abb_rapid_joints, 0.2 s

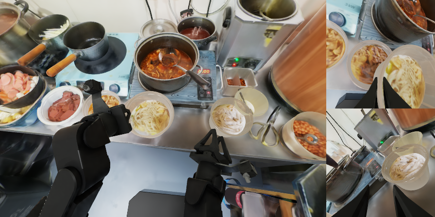R joints 0 -7 34 -105 -36 -56 -14, 418 -83 143, 94 -30 -17, -34 -71 -62, 37. L joints 18 -18 -21 113 25 45 -78, 457 185 178, 65 -17 -74, 16 -92 35, 8. Camera 303 49 552, 43 7 -90, 9 -100 -4
T_ROB_R: MoveAbsJ [0.3,-6.6,34.5,-105.0,-36.5,-55.9,-14.4], vmax, fine, tool0;
T_ROB_R: g_MoveTo 37.0;
T_ROB_L: MoveAbsJ [18.5,-17.7,-21.2,113.3,24.5,44.7,-77.8], vmax, fine, tool0;
T_ROB_L: g_MoveTo 8.1;

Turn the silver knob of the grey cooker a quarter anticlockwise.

T_ROB_R: MoveAbsJ [-2.1,-9.8,34.8,-97.3,-39.2,-54.9,-19.9], vmax, fine, tool0;
T_ROB_R: g_MoveTo 36.5;
T_ROB_L: MoveAbsJ [17.5,-23.5,-18.5,115.5,31.6,44.3,-74.5], vmax, fine, tool0;
T_ROB_L: g_MoveTo 0.0;
